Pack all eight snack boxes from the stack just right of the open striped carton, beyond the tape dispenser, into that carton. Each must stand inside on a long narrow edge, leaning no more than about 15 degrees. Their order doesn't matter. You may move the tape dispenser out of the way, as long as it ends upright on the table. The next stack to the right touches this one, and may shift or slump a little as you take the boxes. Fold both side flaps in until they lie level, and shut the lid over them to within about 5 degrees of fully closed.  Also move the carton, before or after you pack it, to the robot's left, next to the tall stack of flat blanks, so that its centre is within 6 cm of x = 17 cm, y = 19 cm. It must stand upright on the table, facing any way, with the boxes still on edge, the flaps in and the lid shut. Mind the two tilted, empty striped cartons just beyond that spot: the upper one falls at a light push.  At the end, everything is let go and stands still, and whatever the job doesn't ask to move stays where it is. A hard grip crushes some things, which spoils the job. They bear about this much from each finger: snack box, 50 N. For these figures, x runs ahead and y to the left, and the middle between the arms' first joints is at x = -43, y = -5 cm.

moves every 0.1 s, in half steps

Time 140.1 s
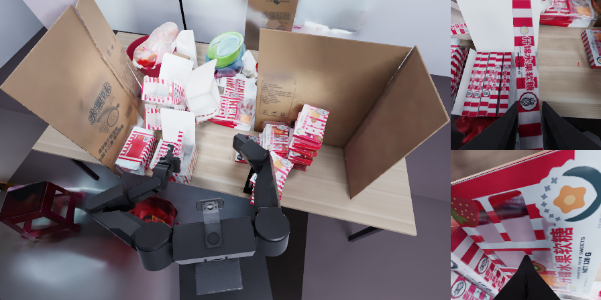C560 R530834443527595517412517544000e535741380 L432773395515568571598499480026e361743325

R443524453491494507500 L494516503
R445524456491492507500 L494514503
R447524456491492507500 L496508504
R445524454491494507500 L500504502
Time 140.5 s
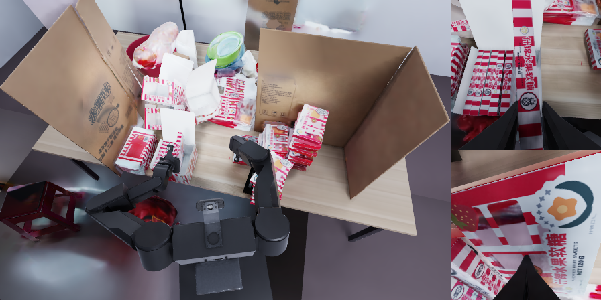C560 R525834440526595517412517544000e535741380 L431775395514569571598500481026e361743325

R445524454491494507500
R445524454491494505500
R445524454491494505500
R441526453493492505500
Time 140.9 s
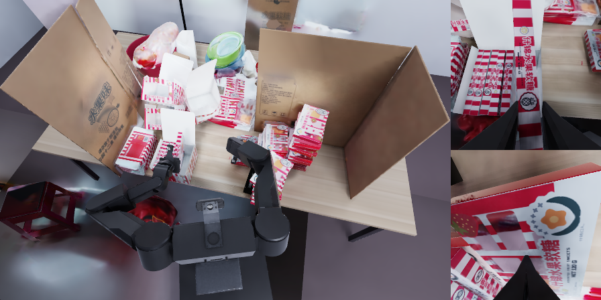C560 R521834436526595516412516544000e536741380 L431775395513569571598500482026e361743325

R437526455493492505500
R443526455491492505500
R448526460491492505500
R456526463491492505500
